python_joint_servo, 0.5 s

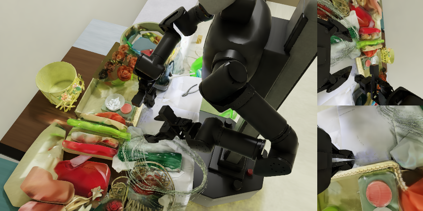R joints -57 0 95 -72 -36 73 18, 342 34 16, 0 0 -100, 99 -11 0, 2. L joints 60 13 5 -143 10 25 1, 263 233 173, 80 -11 -59, -15 -99 -1, 92. Camera 14 756 1264, 19 -50 -84, -94 -35 0
right.servo_j([-0.999, -0.002, 1.664, -1.254, -0.632, 1.277, 0.319])
right.gripper.move(0.002)
left.servo_j([1.044, 0.234, 0.080, -2.498, 0.181, 0.443, 0.016])
left.gripper.move(0.092)

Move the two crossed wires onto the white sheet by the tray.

right.servo_j([-1.004, -0.001, 1.671, -1.252, -0.648, 1.271, 0.313])
right.gripper.move(0.000)
